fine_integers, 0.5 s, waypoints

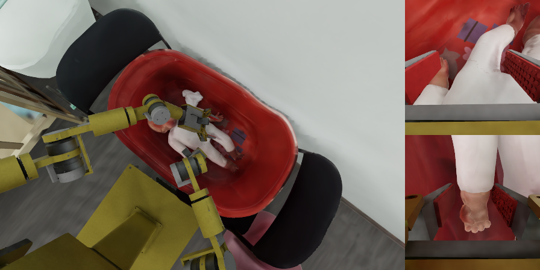R 462 -9 46, -5 15 -99, 97 -22 -8, 48. L 637 -27 82, 25 -65 -72, -89 -44 9, 78. Camera 495 -58 1142, 8 6 -100, 57 -82 0
46249,-897,4643,-23358,-18628,-853,4788,63708,-2726,8151,21919,-13107,8074,7806

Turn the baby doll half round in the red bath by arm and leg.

46373,-2425,9276,-23375,-18696,-876,4966,62697,845,11918,21925,-13070,7987,7818
